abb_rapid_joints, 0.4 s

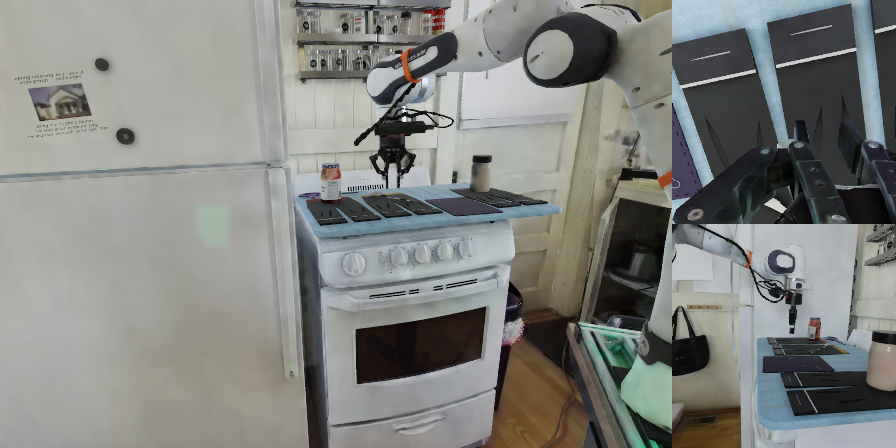R joints -14 26 -24 -81 10 103 30, 371 571 126, -1 -2 -100, -36 93 -1, 28. Camera -641 331 311, 88 37 -28, 38 -92 -4
MoveAbsJ [-14.4,26.0,-24.1,-80.7,10.5,103.1,29.5], vmax, fine, tool0;
g_MoveTo 28.0;

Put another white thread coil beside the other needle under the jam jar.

MoveAbsJ [-22.4,25.8,-28.1,-81.8,12.1,103.8,26.8], vmax, fine, tool0;
g_MoveTo 34.0;
